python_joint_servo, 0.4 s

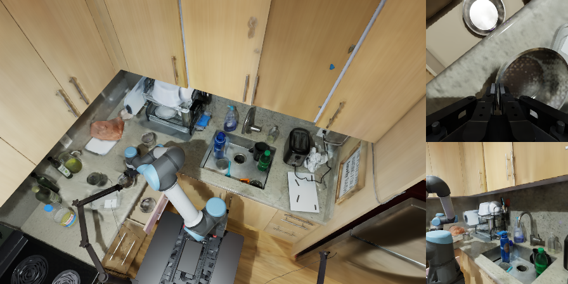R joints -117 -53 101 -140 -78 -165, 122 647 256, -16 14 -98, -73 65 21, 4. Camera -444 -110 1876, 52 15 -84, 28 -96 0
arm.servo_j([-2.043, -0.930, 1.755, -2.446, -1.359, -2.881])
arm.gripper.move(0.004)

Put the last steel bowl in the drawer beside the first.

arm.servo_j([-2.050, -1.099, 2.062, -2.449, -1.359, -3.505])
arm.gripper.move(0.000)
